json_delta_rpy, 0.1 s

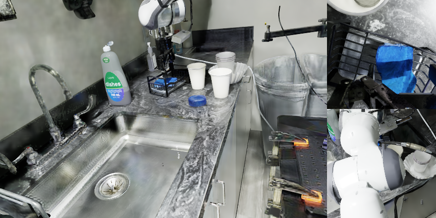R 655 -364 90, 0 -1 -100, 2 100 -1, 81. Camera 265 538 428, 39 -79 -47, -92 -37 -15

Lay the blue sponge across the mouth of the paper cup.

{"arm": {"grip": 0.93}}
